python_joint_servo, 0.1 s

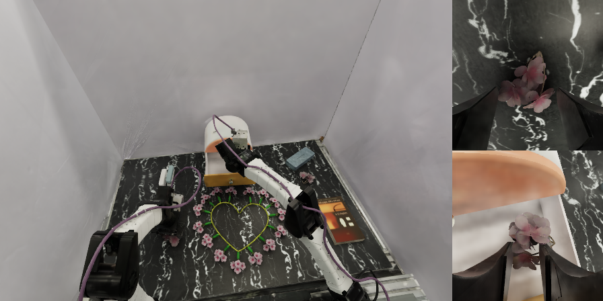R joints 35 141 138 -46 45 31, 541 -46 165, 80 -29 -53, -27 -95 12, 33. L joints -7 95 55 -36 0 6, 294 272 32, 24 -3 -97, -22 -97 -3, 70. Camera -93 58 892, 69 -4 -72, -8 -100 -3
right.servo_j([0.617, 2.462, 2.414, -0.798, 0.777, 0.535])
right.gripper.move(0.033)
left.servo_j([-0.114, 1.665, 0.961, -0.623, -0.003, 0.099])
left.gripper.move(0.070)

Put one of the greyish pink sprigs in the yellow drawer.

right.servo_j([0.615, 2.469, 2.409, -0.793, 0.772, 0.530])
right.gripper.move(0.051)
left.servo_j([-0.114, 1.682, 0.934, -0.598, -0.002, 0.099])
left.gripper.move(0.064)
